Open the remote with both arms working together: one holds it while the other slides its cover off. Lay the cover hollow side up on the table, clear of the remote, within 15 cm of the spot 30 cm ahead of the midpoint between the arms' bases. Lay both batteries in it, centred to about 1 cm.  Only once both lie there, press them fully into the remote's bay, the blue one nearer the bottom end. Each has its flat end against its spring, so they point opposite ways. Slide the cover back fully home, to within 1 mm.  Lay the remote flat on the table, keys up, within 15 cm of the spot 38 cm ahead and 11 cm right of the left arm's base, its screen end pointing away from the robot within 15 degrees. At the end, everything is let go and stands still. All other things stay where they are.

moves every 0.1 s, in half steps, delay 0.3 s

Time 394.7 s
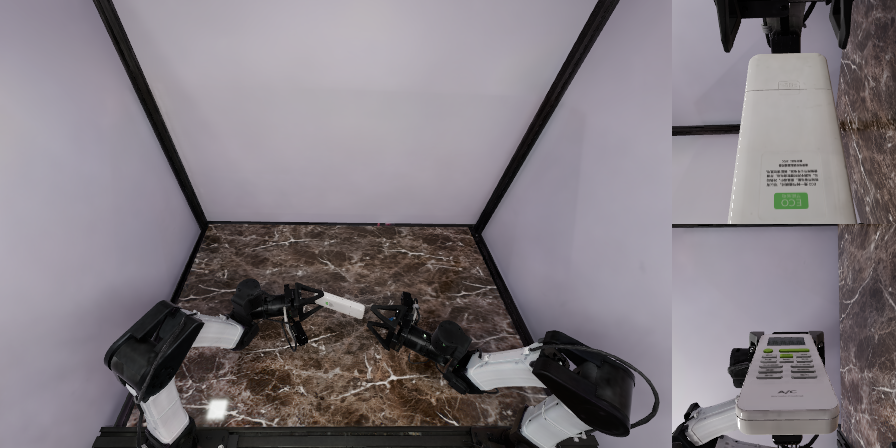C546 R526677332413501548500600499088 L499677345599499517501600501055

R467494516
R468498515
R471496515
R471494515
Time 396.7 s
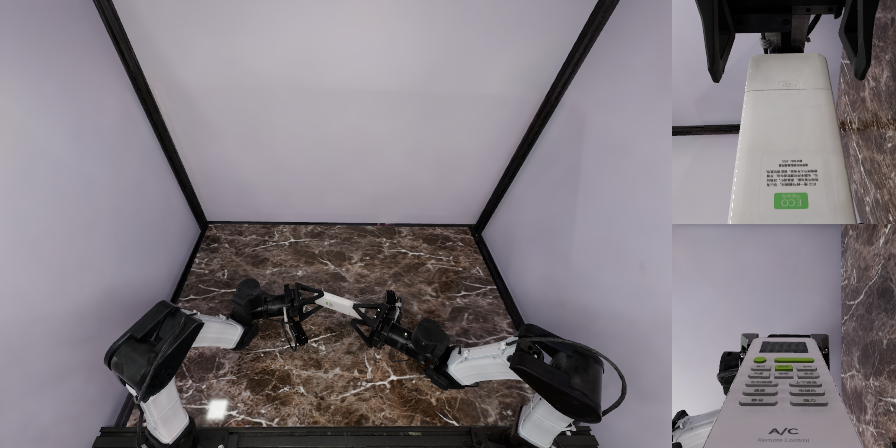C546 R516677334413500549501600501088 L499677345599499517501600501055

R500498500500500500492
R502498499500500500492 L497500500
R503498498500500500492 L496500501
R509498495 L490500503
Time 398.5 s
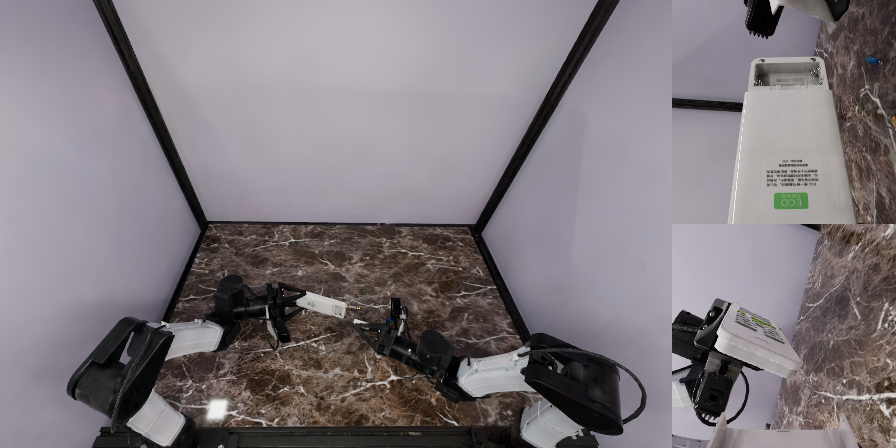C546 R519685326415512550530591529053 L485680345597511522494598481055

R528604471588482395490 L430598427376484523490
R525610483571484412490 L432588426378482519490
R524614492555486427490 L433570428381478514490
R518602501535492450490 L439554436389478508490
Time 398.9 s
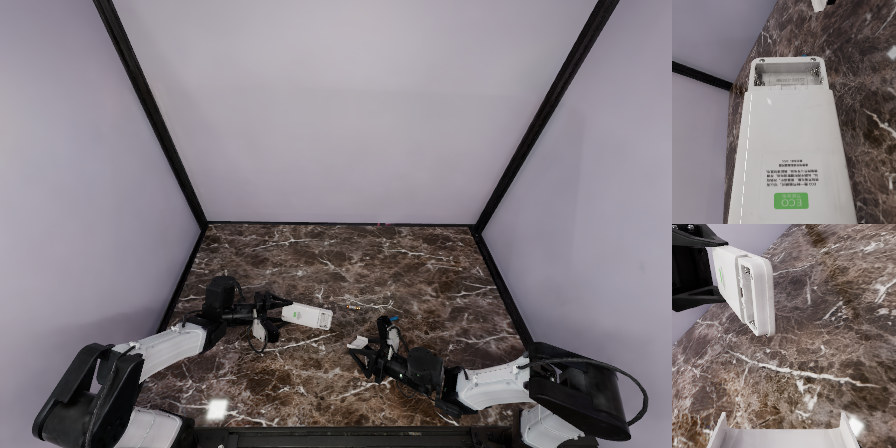C546 R518696318420528553560547565053 L475690339592533522486579440055

R512578506522496473490 L443548438395476506490
R503544508515500493490 L458540446409480500490
R496518508511500504490 L469530451422484498490
R495498507507502509490 L486514465445490495490
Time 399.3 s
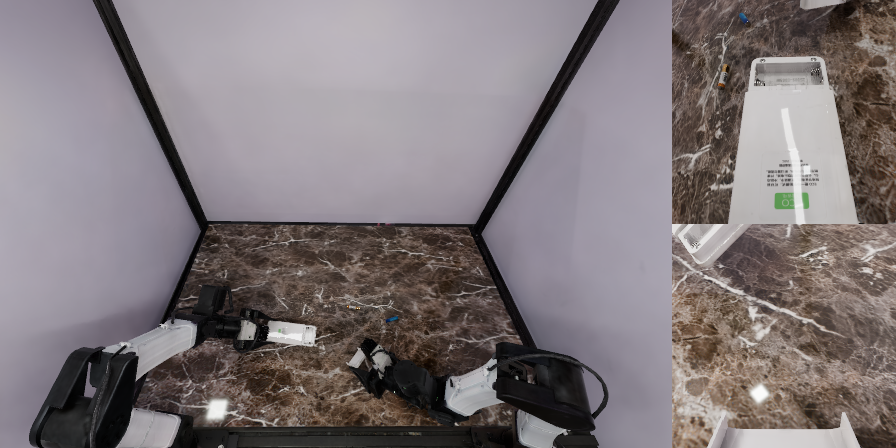C546 R520715316429543555563506577053 L464702331586550513491539408055

R498500504505502506490 L497500480465494494490
L504492489477498493490
L505490493484498492490
R504500502 L505488496487498493490
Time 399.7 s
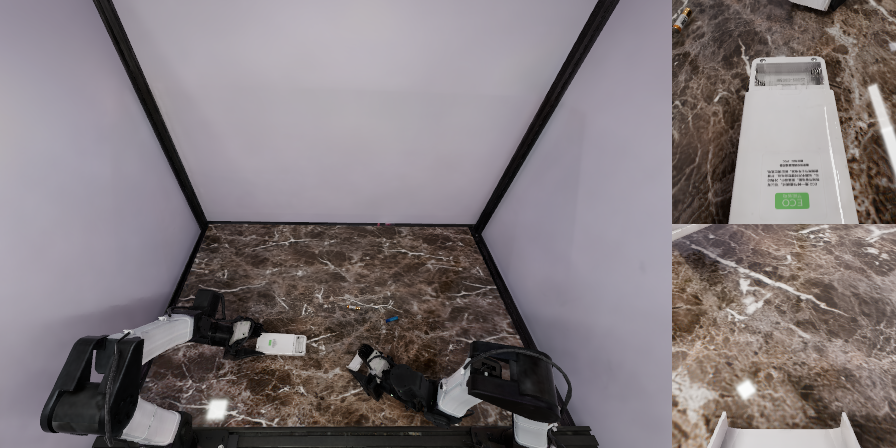C546 R520720317429542556563501578053 L458708326584555504499510400055

R504500502 L506490498487498493490
R504500502 L504490499488500491490
R504500502 L504492499491500492490
L505492496495500494490
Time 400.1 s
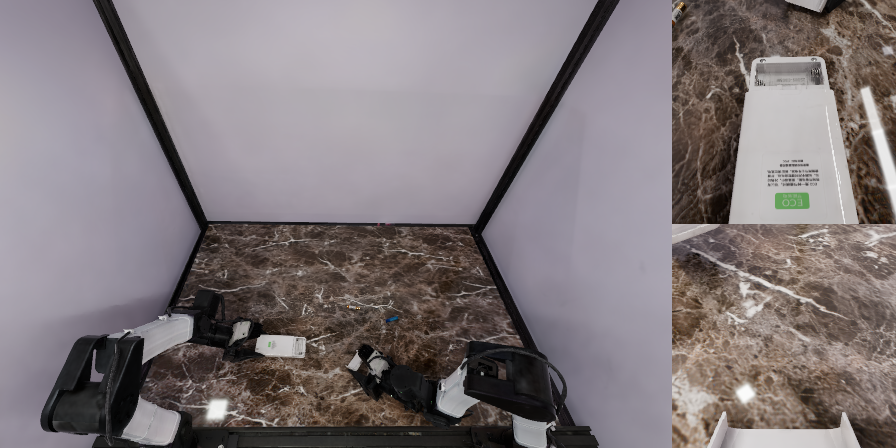C546 R520720317429541557563500578053 L458708325583555503499506400055

L505492496
L503492498
L502494499
L502496499
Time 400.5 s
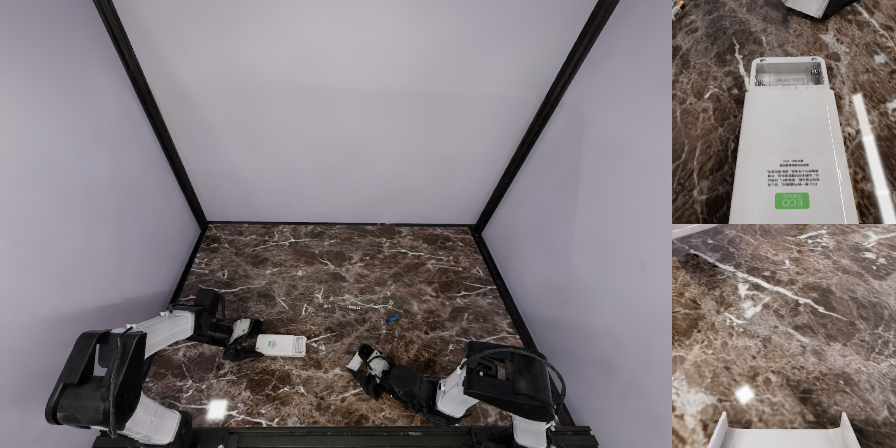C546 R520720317429541557563500578053 L458707325584554500500501400055

hold
hold
R504502499
R504502499
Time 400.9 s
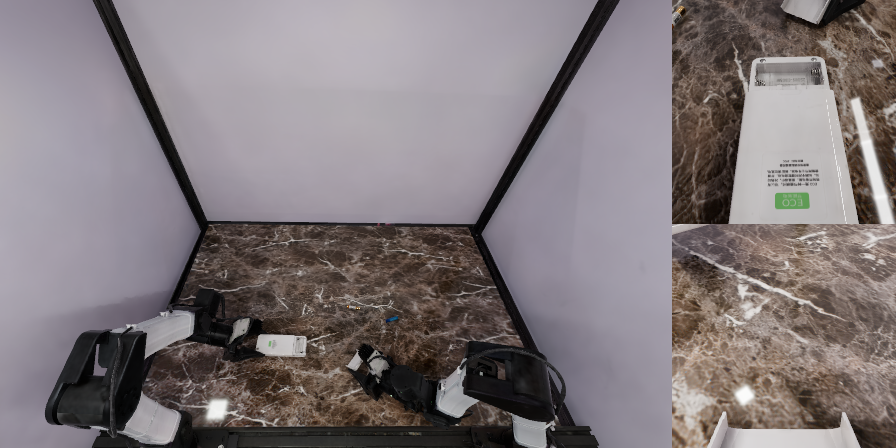C546 R520720317429540558563500578053 L458707325585553500500500400055

R504502499
R504502499
hold
hold
hold
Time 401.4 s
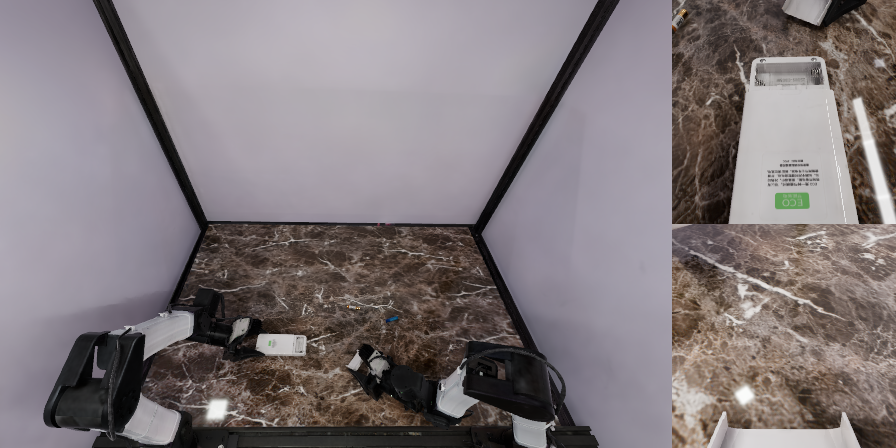C546 R520720317429541558563500578053 L458706325585552501500501400055

R502498499500500500516
R503498498500500500516
R508488494500500500513
R511478491
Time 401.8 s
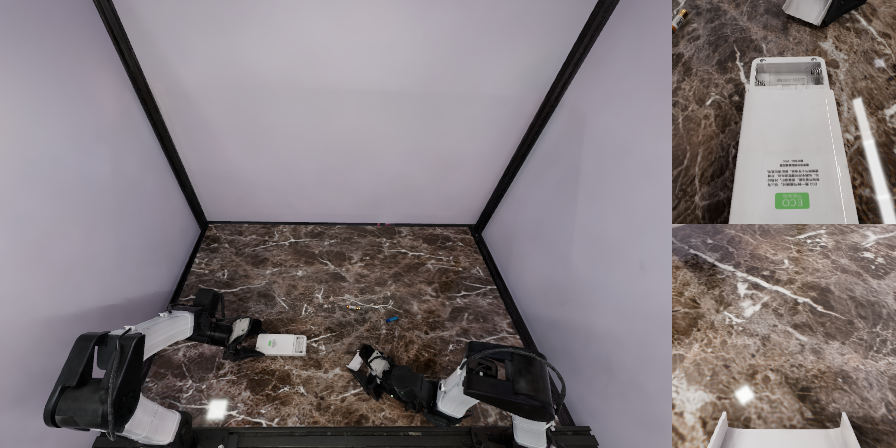C546 R520720317429541558563500578054 L458706325585552501500501400055

R514462489499500498500
R514446489500498497500
R511438504500498487500
R511446514500496474500
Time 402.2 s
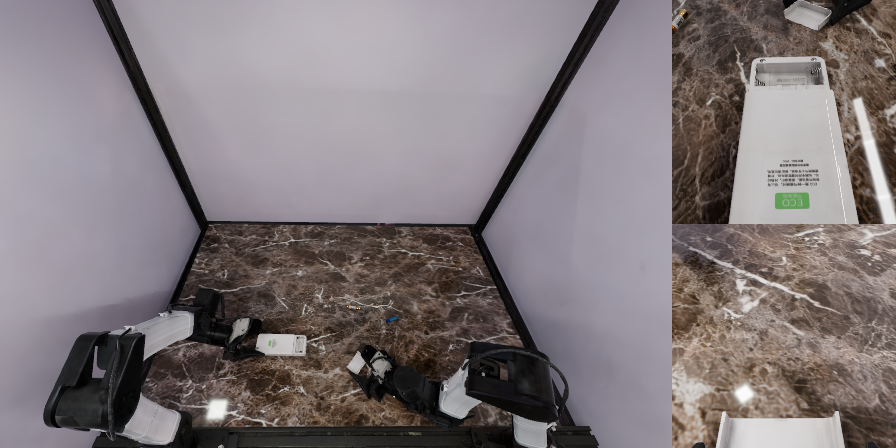C546 R522719316429541558563500577068 L458706325585552501500502400055

R508466542498492456466
R496474566496488442466
R488486588490480432478
R489500590482472422500
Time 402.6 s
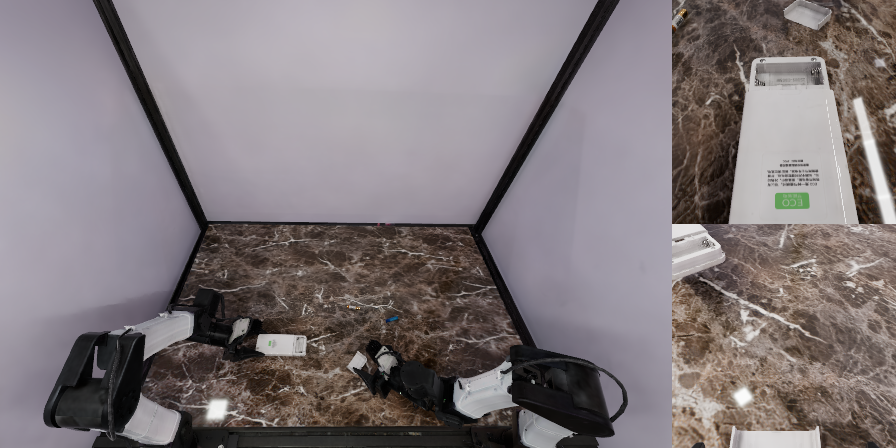C546 R524708317430541558563498578062 L458706325585552501500502400055

R493516589473462420500
R498538585465454416500
R507558573456450421500
R511558563450448430500
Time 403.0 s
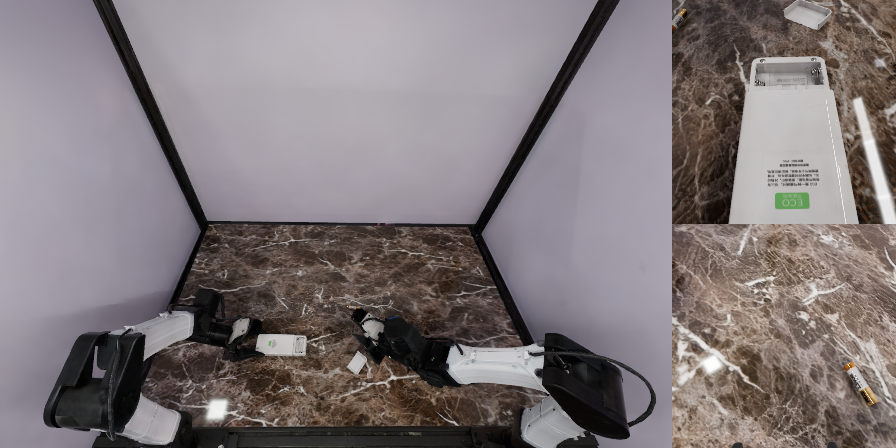C546 R519698338442558557558481579035 L458706325585552501500502400055

R514554537448450444500
R514548522450454455500
R518548494454462467500
R518544478460470475500
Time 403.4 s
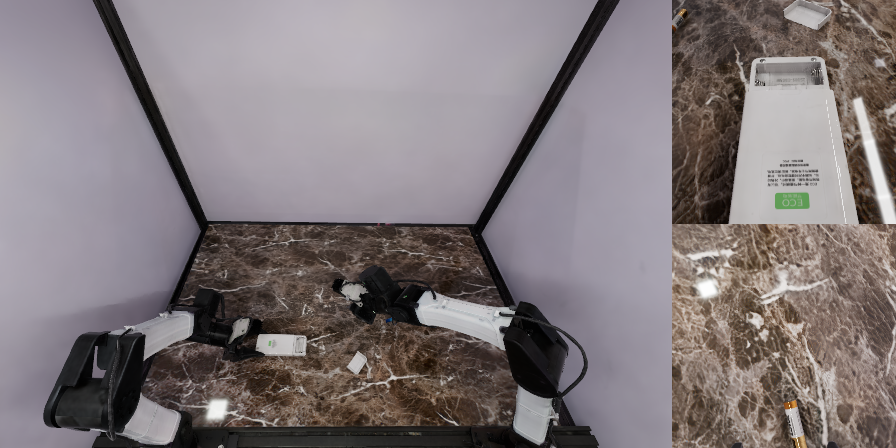C546 R517703356455579541541478589035 L458706325585552501500502400055

R517530464469478483500
R511512466477486490500
R505498473485490497500
R498492481488492501500
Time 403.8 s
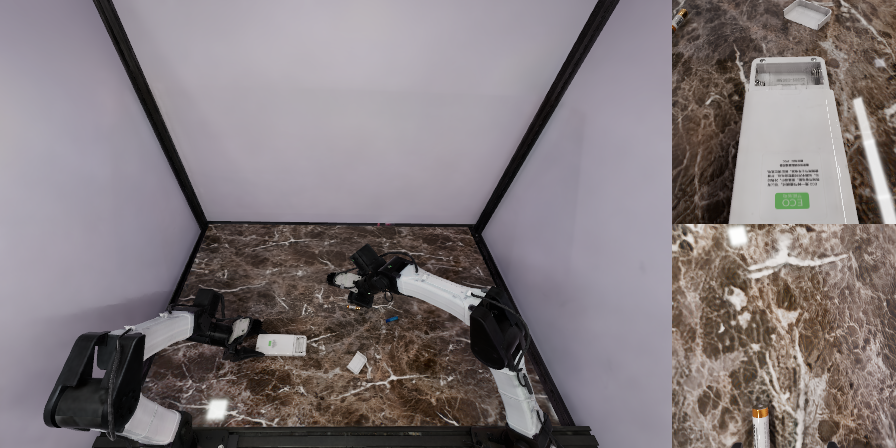C546 R519710361465591520524488596035 L458706325585552501500502400055

R496492485490494503500
R496492485490494503500
R497494487491496502500
R500498490493498501500
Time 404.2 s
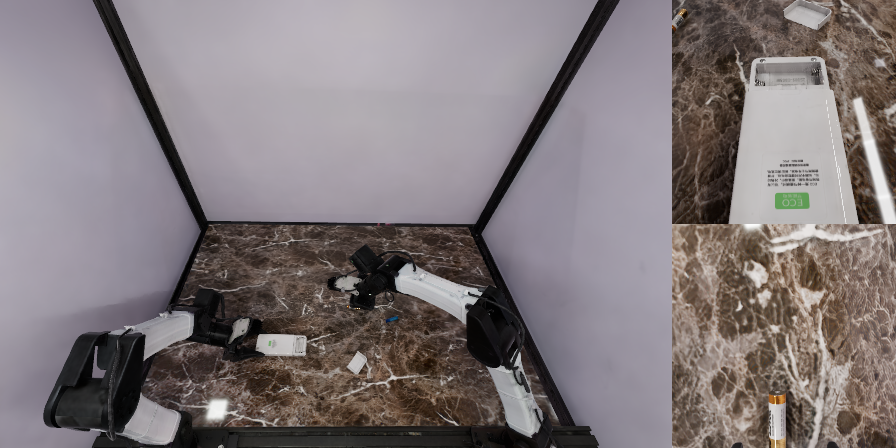C546 R520711359466593517521490597035 L458706325585552501500502400055

R503504495
R503504498
hold
R500498503
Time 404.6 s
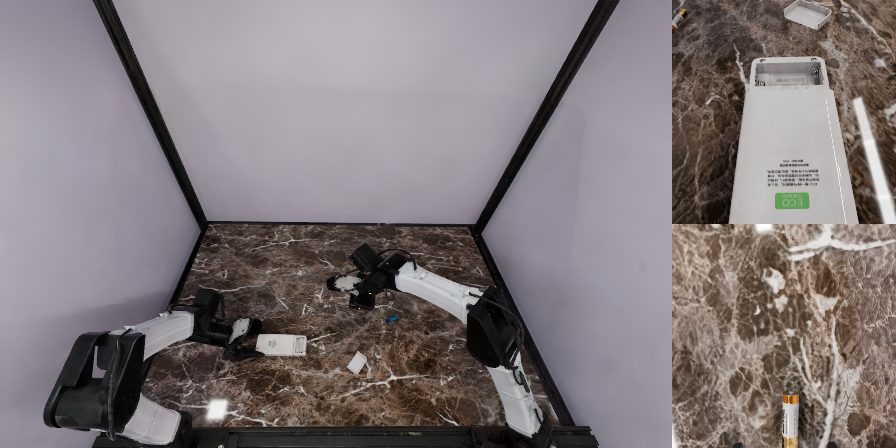C546 R519710358465593513519494598035 L458706325585552501500502400055

R498496504
R498496504
R498498504
hold
hold
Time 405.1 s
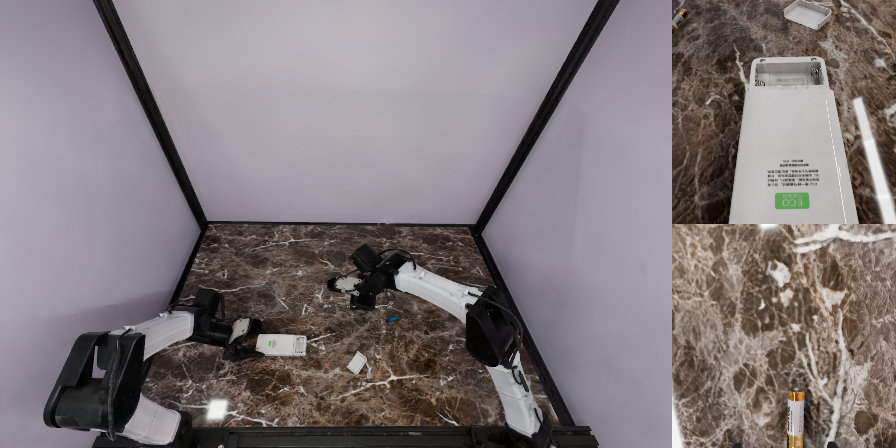C546 R520710357465593511519495598035 L458706325585552501500502400055

hold
R508518507499502498500
R516530510496504495500
R520542512495504494500
R515544509495504494500
R508538504495502494500
R501526502
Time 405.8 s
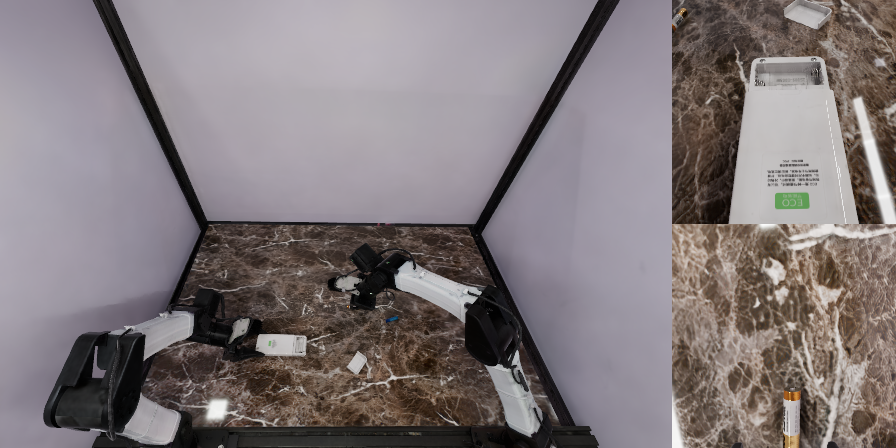C546 R521712358466593511520496598035 L458706325585553501500502400055

R500520503
R497516502499500498500
R497516502499500498500
R495514504
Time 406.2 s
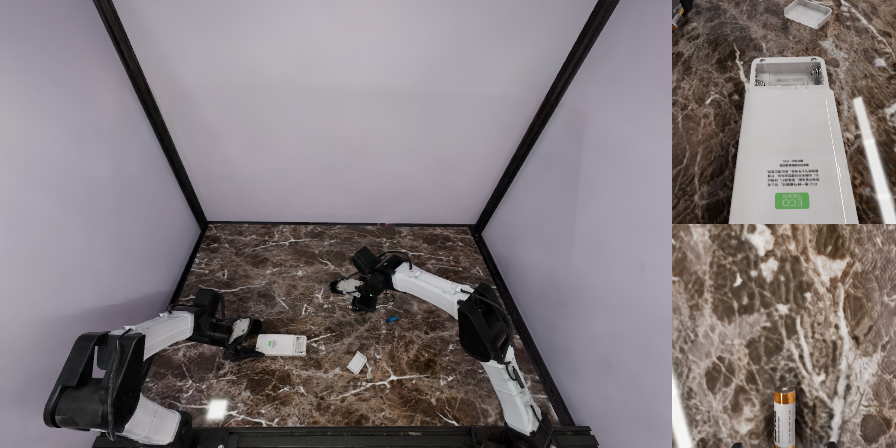C546 R523718359469595508522499598035 L458706325585553501500502400055

R498516501498500497500
R498514501
R500508500
R503508498
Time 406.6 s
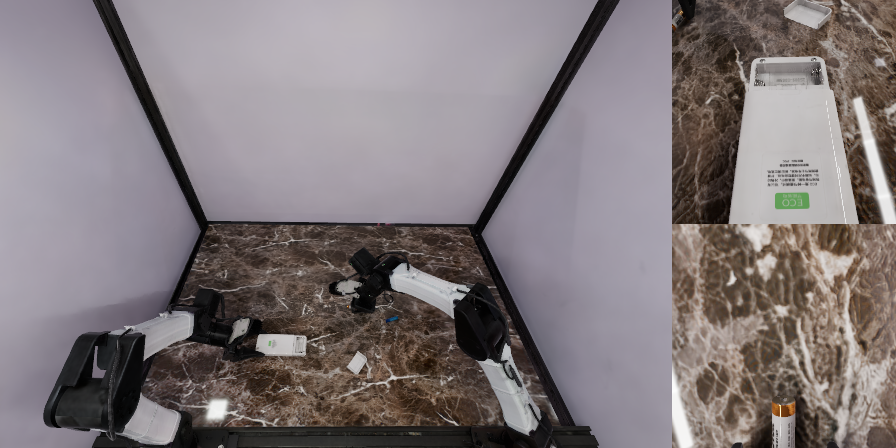C546 R522720359470595507522499598035 L458706325585553501500502400055

R503504498
R502504496
R502504496
R502504496
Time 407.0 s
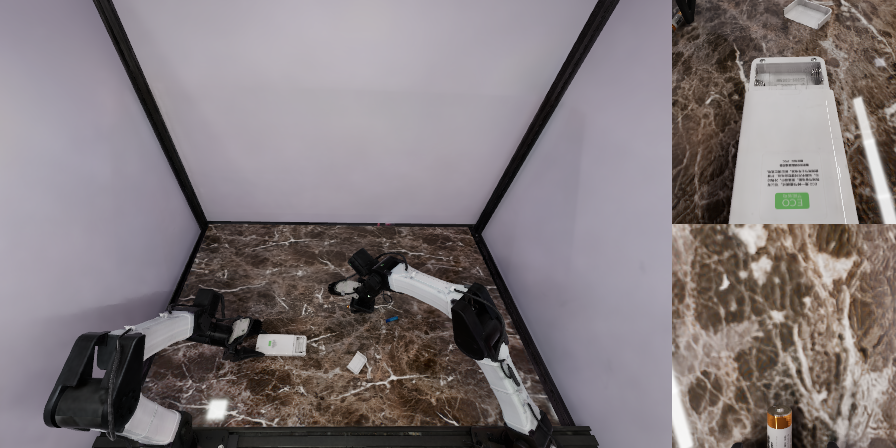C546 R522721359470595507522500598035 L458706325585553501500502400055

R503504498
R503504498
R503502498
R503502498
R503502498
R502502499
R502502499
R502502499499500498466
R500502500500500500466
R498490501503500500481
R497476505505500503492
R493456508509500505492
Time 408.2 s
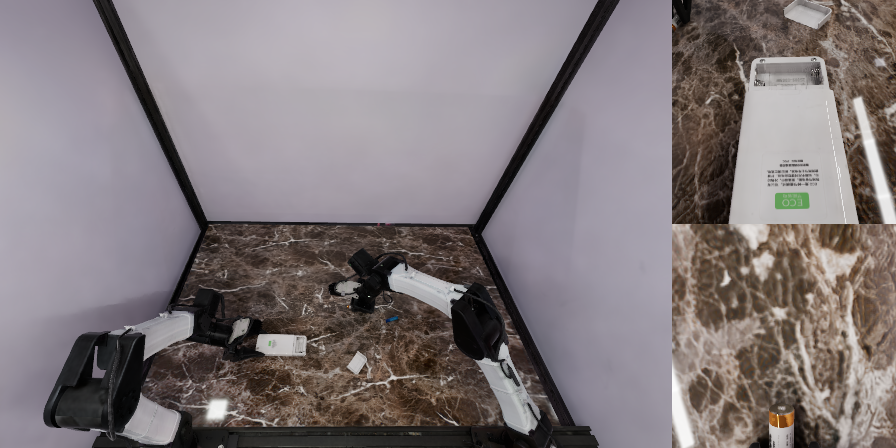C546 R522721359471595506522500598014 L458706325585553501500502400055

R494436512512500509492
R494426489515490506492
R495416468517478502492
R495406422525456496492
R493410378527434489492
R495432334531412481492
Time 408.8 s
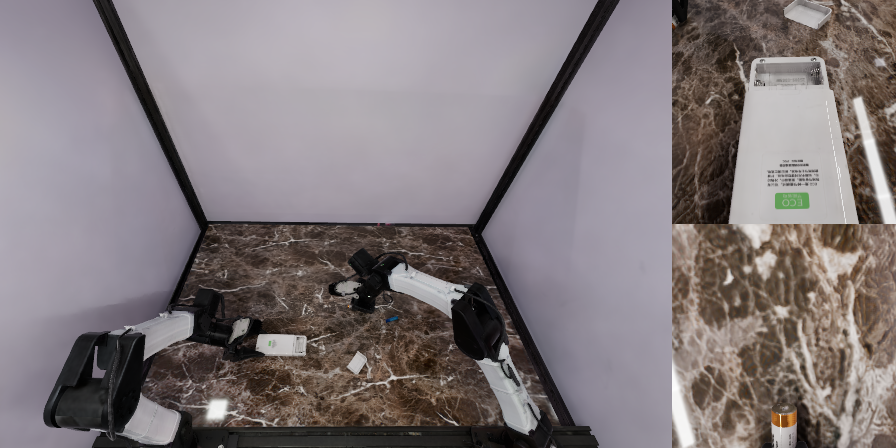C546 R523719359470595507520499598009 L458706325585553501500502400055

R495448318534396478492
R503480335534400478492
R504502362532406483492
R502516412527430489492
